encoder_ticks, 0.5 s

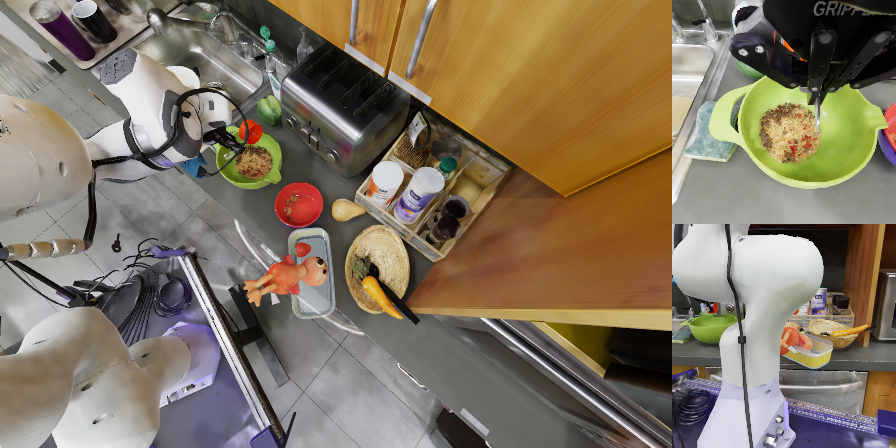R joints 4 4 42 -139 -30 152 53, 386 379 142, 28 4 -96, 28 -96 5, 3. Camera 365 -107 806, 17 23 -96, 83 -56 1
2096,2092,2524,471,1712,3774,2655,3

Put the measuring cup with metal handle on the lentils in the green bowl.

2135,2212,2448,479,1506,3848,2825,0
